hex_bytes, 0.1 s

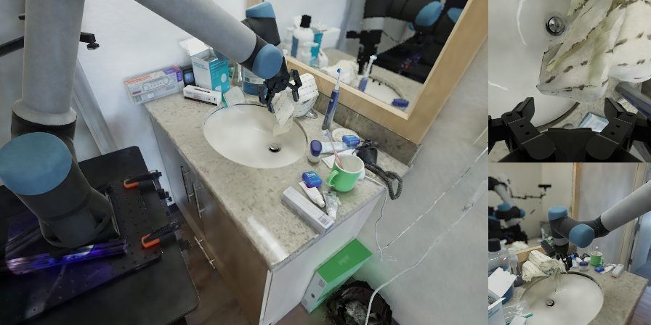R 138 459 751, 33 93 -14, 88 -25 40, 85. Camera 561, 1 70 72, 100 -1 0

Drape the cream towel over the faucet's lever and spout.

7DD7FE6F3800800800005
